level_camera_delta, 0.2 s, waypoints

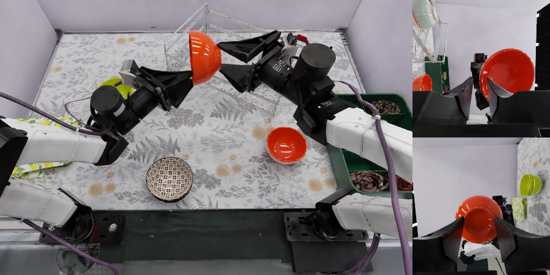R 38 401 435, -72 -2 69, -4 100 -1, 54. L -42 456 424, 69 -15 71, -18 -98 -3, 25. Camera 706, 0 87 50, 100 0 0

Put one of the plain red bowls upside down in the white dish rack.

R513504503499500497459 L487505498500499501506
